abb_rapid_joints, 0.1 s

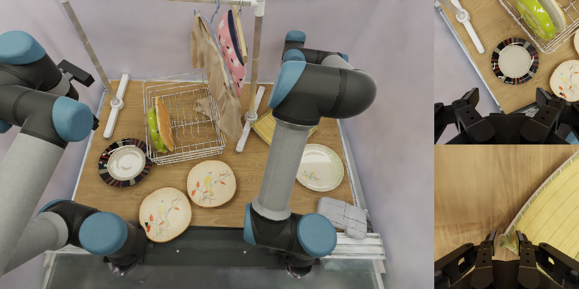R joints -192 -52 83 -103 -93 81, 622 -316 38, -33 2 -94, -94 4 33, 29. L joints -197 -123 114 -84 -86 14, 300 376 358, 8 5 -100, -50 -86 -9, 85. Camera -118 -35 981, 47 2 -88, 1 -100 -1
T_ROB_R: MoveAbsJ [-192.2,-51.7,83.4,-102.6,-93.0,81.1], vmax, fine, tool0;
T_ROB_R: g_MoveTo 29.1;
T_ROB_L: MoveAbsJ [-196.5,-123.5,113.9,-84.1,-85.8,14.0], vmax, fine, tool0;
T_ROB_L: g_MoveTo 85.0;

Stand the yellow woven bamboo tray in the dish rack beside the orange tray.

T_ROB_R: MoveAbsJ [-192.2,-51.9,83.2,-102.2,-93.0,81.1], vmax, fine, tool0;
T_ROB_R: g_MoveTo 0.2;
